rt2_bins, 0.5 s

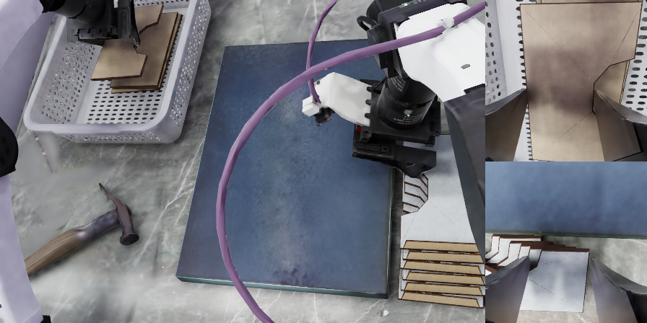R 341 -166 40, -3 29 -96, 100 -1 -3, 62. L 562 332 75, 51 6 -86, -1 -100 -7, 67. Camera -19 -189 717, 43 33 -84, 13 -95 -30

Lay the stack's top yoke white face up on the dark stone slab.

0 128 128 128 128 128 128 70 130 129 109 128 127 128 177
